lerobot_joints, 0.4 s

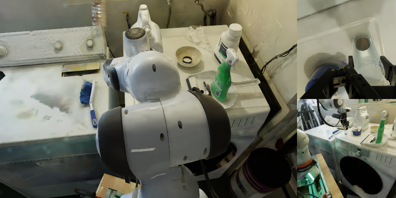R joints 22 -5 4 -134 -4 138 24, 475 225 208, 13 1 -99, -7 100 0, 47. Camera -123 -5 979, 57 19 -80, 31 -95 -1
{"j1.pos": 22.5, "j2.pos": -5.4, "j3.pos": 3.8, "j4.pos": -134.4, "j5.pos": -4.4, "j6.pos": 137.7, "j7.pos": 24.3, "grip.pos": 54}

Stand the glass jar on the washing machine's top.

{"j1.pos": 22.5, "j2.pos": -5.9, "j3.pos": 4.0, "j4.pos": -135.3, "j5.pos": -6.0, "j6.pos": 140.3, "j7.pos": 25.8, "grip.pos": 8}
